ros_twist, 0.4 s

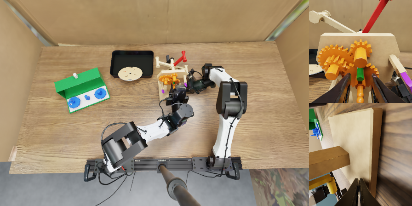R 407 -119 24, -9 83 -55, 0 -55 -83, 0. L 363 -62 189, 99 6 -10, 6 -100 0, 27. Camera 33 34 893, 33 1 -94, -1 -100 -1

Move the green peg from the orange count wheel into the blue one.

right_twist: {linear: {x: 0.000, y: 0.000, z: 0.000}, angular: {x: 0.00, y: 0.00, z: 0.00}}
right_gripper: {position: 0.000}
left_twist: {linear: {x: 0.023, y: 0.003, z: -0.001}, angular: {x: 0.00, y: 0.00, z: 0.00}}
left_gripper: {position: 0.028}
